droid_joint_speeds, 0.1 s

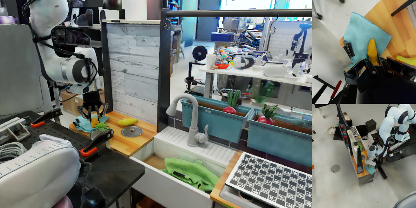R joints 22 54 -2 -111 2 165 144, 535 200 25, 0 -1 -100, 83 -56 0, 27. Camera 18 -554 497, 73 56 -40, 61 -80 0

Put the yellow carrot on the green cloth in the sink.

[0.02, -0.33, -0.01, -0.19, 0.00, -0.14, 0.00, 1.00]
